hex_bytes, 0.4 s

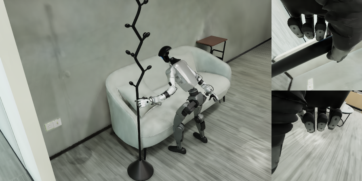R 784 1341 2081, -13 99 11, -86 -17 48, 91, tips -27 -51 133, -35 -166 122, -3 -86 83, 11 -90 81, 23 -97 75. L -27 1063 1707, -79 0 62, -62 0 -79, 10, tips 6 87 131, 7 111 133, 8 90 84, 21 93 81, 32 98 73. Camera 1915, -1 49 87, 100 3 0

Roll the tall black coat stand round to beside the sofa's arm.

8008008008008008000008008008008008008008008008008008008008008008008178A67D67DB7F07F9FFF800800800800800800800800800800800800800800800
